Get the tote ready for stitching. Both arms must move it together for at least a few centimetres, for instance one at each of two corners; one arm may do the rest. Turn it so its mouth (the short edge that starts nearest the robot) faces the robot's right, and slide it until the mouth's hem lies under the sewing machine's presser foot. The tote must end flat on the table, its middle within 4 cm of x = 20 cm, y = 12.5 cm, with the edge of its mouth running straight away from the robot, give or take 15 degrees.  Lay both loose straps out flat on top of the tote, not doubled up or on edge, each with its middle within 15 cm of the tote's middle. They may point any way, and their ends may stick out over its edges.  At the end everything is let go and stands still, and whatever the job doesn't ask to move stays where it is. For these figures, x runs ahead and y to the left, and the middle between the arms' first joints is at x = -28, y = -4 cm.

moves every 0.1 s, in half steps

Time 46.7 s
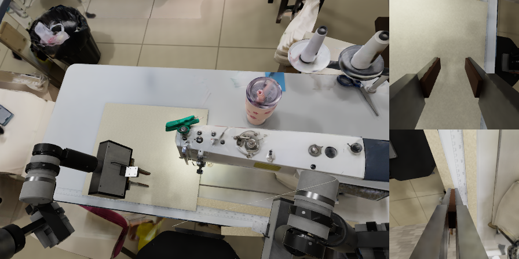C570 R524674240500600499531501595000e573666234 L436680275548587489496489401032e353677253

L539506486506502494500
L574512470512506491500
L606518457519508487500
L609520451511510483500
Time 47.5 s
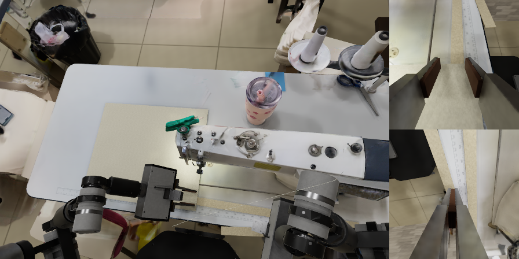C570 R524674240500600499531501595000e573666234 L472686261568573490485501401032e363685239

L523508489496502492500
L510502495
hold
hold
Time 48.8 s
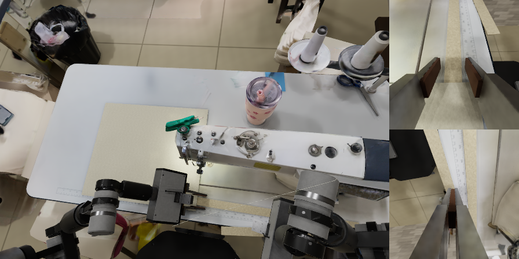C570 R524674240500600499531501595000e573666234 L479690258571570489485500401032e365686235

hold
hold
hold
hold
L500502500
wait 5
L500500500500500500467
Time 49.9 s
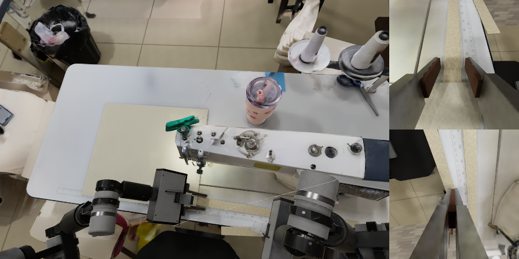C570 R524674240500600499531501595000e573666234 L479690258571570489485500401027e365686235

L500500500500500500467
L500502500500500500478
L500500500500500500478
L500500500500500500478
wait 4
L500498500
L500498500
L512496499
L526494497
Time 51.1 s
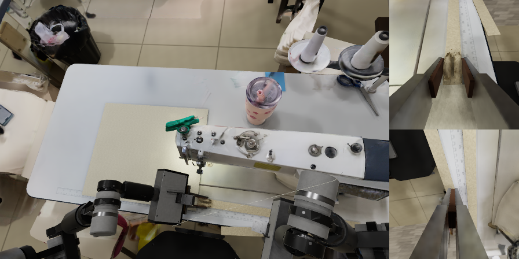C570 R524674240500600499531501595000e573666234 L481690258571570489484500401022e366686235

L522478497500498498490
L512464499
L465466522500504500486
L419468548500508498500
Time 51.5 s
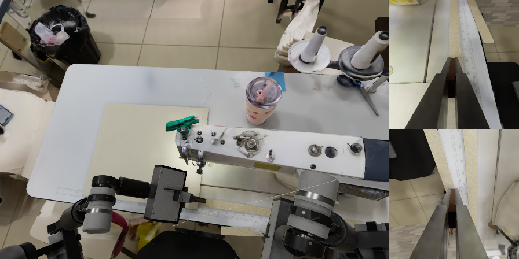C570 R524674240500600499531501595000e573666234 L477683261571569487483500402000e365684239

L399478565500510498500
L390488571500512498500e401480561
L388490574500512498500e399476557
L384494578500512498500
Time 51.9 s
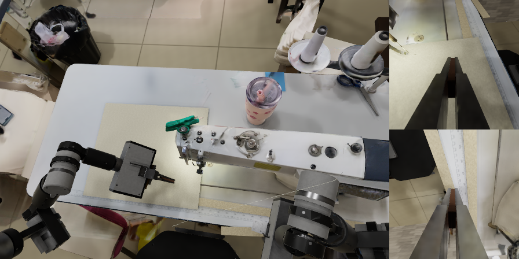C570 R524674240500600499531501595000e573666234 L453681276571568480473500404000e345680251

L390496581500510498500
L392498581500510500500
L394500585500510502500
L394500585500510500500
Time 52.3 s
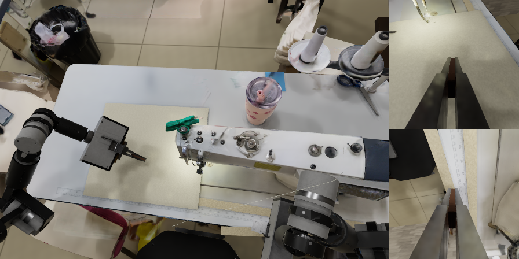C570 R524674240500600499531501595000e573666234 L429681294569567473464500407000e329672259

L394498583500510500500
L392498583500510500500
L394496583502510500500e468454534
L394498583502510500500e476450537
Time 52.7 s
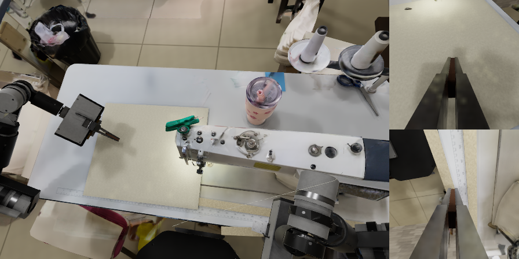C570 R524674240500600499531501595000e573666234 L404681312566568468456500410000e319661267

L396496583500510500500
L394496583500510500500
L404500575500508500500
L414502568500506500500
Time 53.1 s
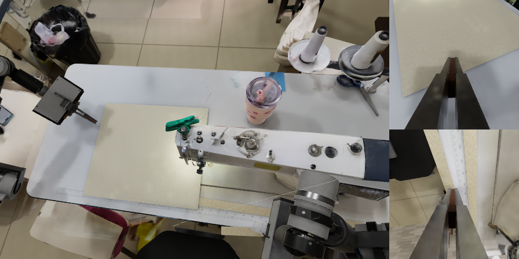C570 R524674240500600499531501595000e573666234 L382682328564567463449500414000e315648276

L446510543
L475514523
L486514509
L492508506
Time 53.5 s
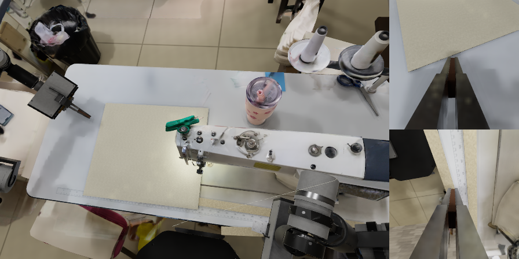C570 R524674240500600499531501595000e573666234 L376685333563567462449500414000e315642279

L498504502
hold
hold
hold
R486506505504498500500 L490484501500500500533
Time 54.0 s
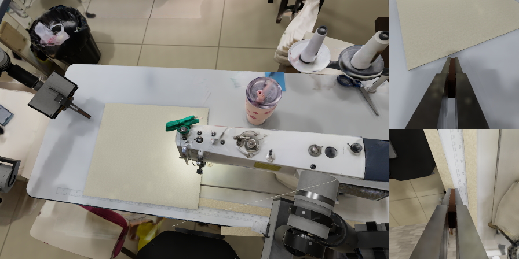C570 R523674241500600500531500595000e573666234 L375685333563567462449500414008e314643279

R474510509506496500500 L480470503500500500533
R447520513508490496500 L513466475502494506515
R423528522512486495500 L547464446503490512500
R415530524514486497500e459488518 L570484427503490514500
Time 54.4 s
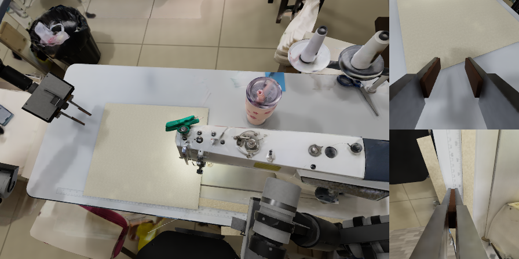C570 R510679245501600508524492597000e567664236 L381678326561572467454498411032e312648275

R413532524516486497500 L586500422503486516500
R432532529514488497500 L588504418505486516500
R452532536510490497500 L590502418505488516500e545554474
R478526535504494496500e488510491 L590500420503488516500e561546481
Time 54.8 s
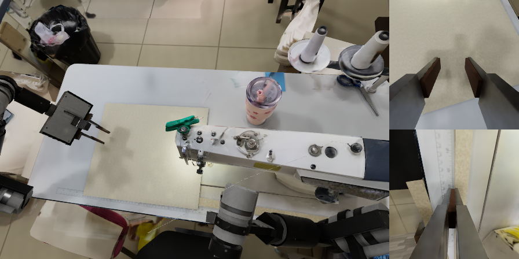C570 R496686252502598518515482597000e561663238 L401678308554581476465495407032e318660268

R498518530e497518484 L592498421503488514500
R501514520 L592500421503488514500
R503512516 L592498419505488516500
R503508512 L586498424505488514500
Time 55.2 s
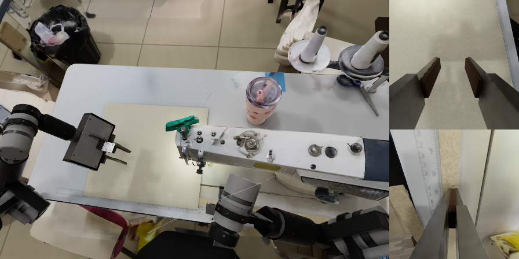C570 R496689256503598517515482597000e561665237 L420678291545588484476494403032e333665267

R502504508e495514488 L580498430503490512500
R502502504e491516486 L563498445501492510500
L550498456502494506500
L533498472502496504500
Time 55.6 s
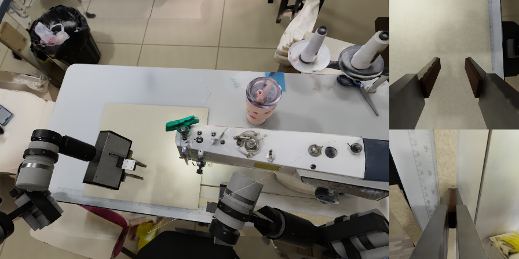C570 R497689257503598517515482597000e561666235 L432678281540591487482494402032e345667266

L519498483500498504500
Re492510492 L508500492
Re492510492
hold
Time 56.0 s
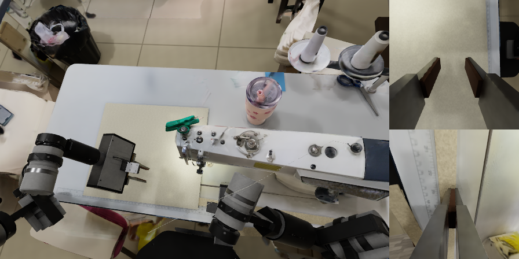C570 R497689257503598517515482597000e560667234 L435678279539591488483494402032e348667266

hold
hold
hold
hold
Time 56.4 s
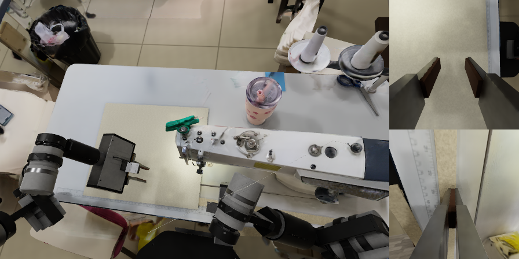C570 R497689257503598517515482597000e560667234 L435678279539591488483494402032e348667266

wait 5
R500504500
R500506500500502500500
R500508500
R500508500
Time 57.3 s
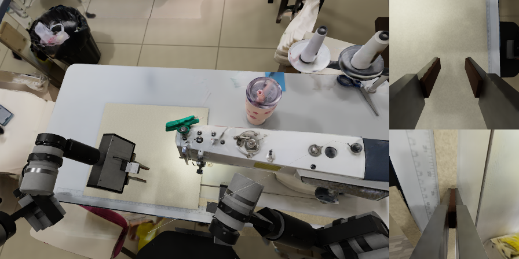C570 R497691257503598518515482597000e560668233 L435678279539591488483494402032e348667266

R500506500e495512488
R500504500e493512486
hold
hold
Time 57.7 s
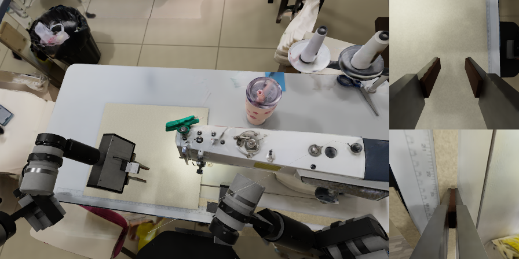C570 R497691257503598518516482597000e559670232 L435678279539591488483494402032e348667266

hold
hold
hold
R500502500
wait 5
R500502500
hold
hold
hold
hold
R504502498
R506502496
R506500494
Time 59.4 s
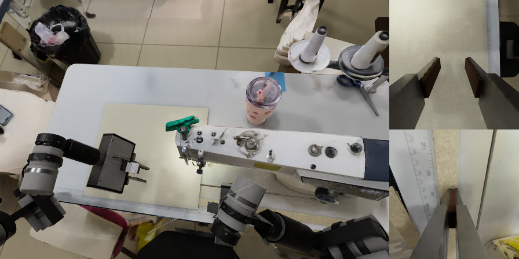C570 R497692257503598518516482597000e559670231 L435678279539591488483494402032e348667266

R506500494
R506500496500498500500
R504500496
R504500496
